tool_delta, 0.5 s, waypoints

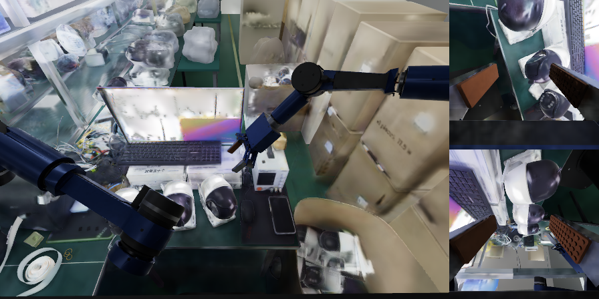R 26 514 466, -61 79 -8, 16 2 -99, 73. L -188 594 277, -18 84 52, 23 -47 85, 74. Base. Camera 803, 0 70 71, 100 0 0

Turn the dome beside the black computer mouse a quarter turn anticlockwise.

R500500500500500501502 L588473511504500548502 B500501500
